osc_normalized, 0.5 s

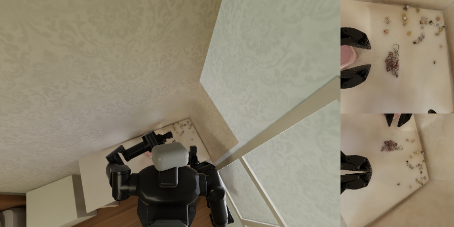R 290 -177 81, 61 4 -79, 6 -100 0, 0. L 382 10 34, 16 -37 -91, -96 -29 -5, 37. Camera -84 9 1430, 48 -2 -88, 0 -100 2

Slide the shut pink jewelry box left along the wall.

[0.001, 0.003, -0.003, 0.000, 0.000, 0.000, 1.00, -0.072, 0.217, 0.012, -0.003, -0.005, -0.002, 0.21]
